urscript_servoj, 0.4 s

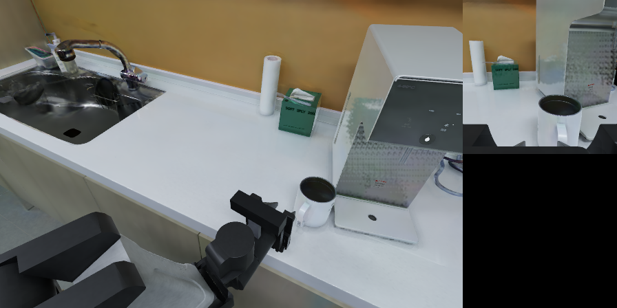R joints -24 98 33 69 -16 0, 432 -145 83, 99 -15 7, -15 -99 2, 40. Camera 70 -210 544, 67 36 -65, 47 -88 0
servoj([-0.4274, 1.7056, 0.5697, 1.2069, -0.2803, -0.0021])
rq_move(118)

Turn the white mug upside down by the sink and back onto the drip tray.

servoj([-0.4818, 1.8079, 0.5196, 1.3587, -0.2955, 0.0239])
rq_move(117)
